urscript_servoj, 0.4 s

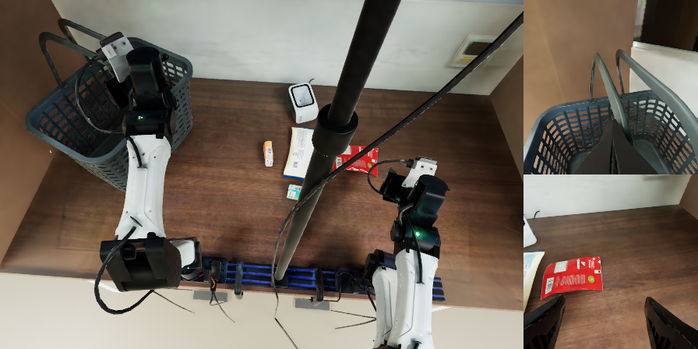R joints -15 26 23 -22 -2 1, 246 -306 198, 88 -20 -42, -22 -97 -1, 65. L joints 8 66 71 -15 -44 -5, 326 412 430, 60 79 -12, 80 -60 -2, 0. Camera -191 47 913, 50 3 -87, 7 -100 1
servoj([-0.2532, 0.4456, 0.3960, -0.3883, -0.0272, 0.0219]) # right
rq_move(82) # right
servoj([0.1420, 1.1519, 1.2474, -0.2616, -0.7753, -0.0941]) # left
rq_move(255) # left

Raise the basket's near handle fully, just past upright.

servoj([0.1420, 1.1564, 1.2400, -0.2603, -0.7461, -0.0972]) # left
